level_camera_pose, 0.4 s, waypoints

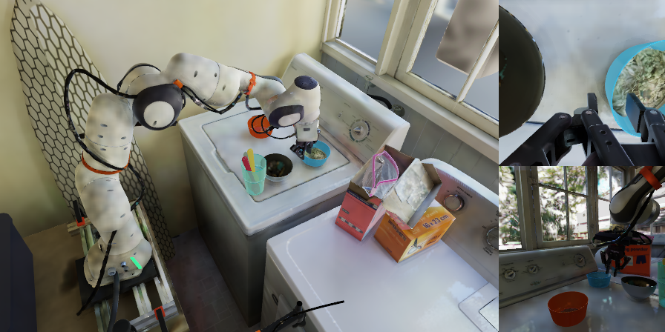R 211 823 911, 13 98 17, 74 -21 64, 35. Camera 899, 0 70 72, 100 0 0
R553706478513598517574479564035

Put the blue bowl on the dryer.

R554712479513598517574479564000
